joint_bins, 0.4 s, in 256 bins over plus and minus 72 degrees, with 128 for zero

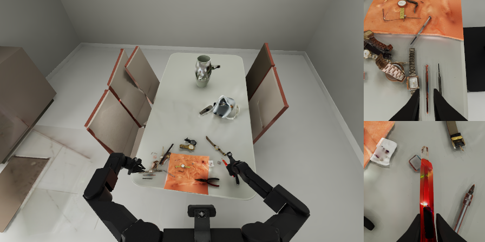R joints -36 46 55 -94 -57 -13 56, 475 -238 58, 42 21 -88, 43 -90 -1, 17. L joints 61 -48 -73 51 -12 -73 47, 455 340 83, -1 -73 -68, -100 3 -1, 16. Camera -53 43 1200, 64 3 -77, 1 -100 -3

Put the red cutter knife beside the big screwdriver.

139 137 119 123 125 114 125 0 128 128 128 128 128 128 128 43
